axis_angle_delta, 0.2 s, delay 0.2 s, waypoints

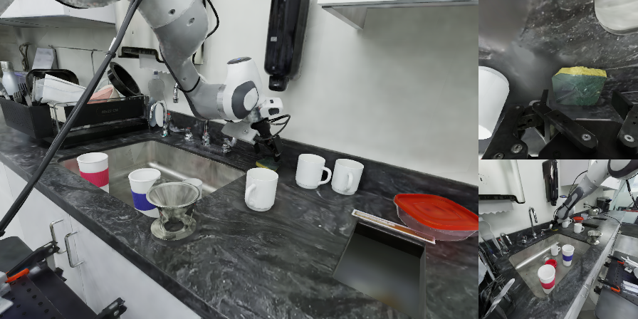R 787 -110 193, 44 -14 -89, 27 96 -2, 84. Camera 21 -470 498, 79 49 -36, 55 -83 8

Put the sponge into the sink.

position: 1.9 -0.4 -1.4; rotation: -0.46 -0.40 0.80 3.2; gripper: 8.4
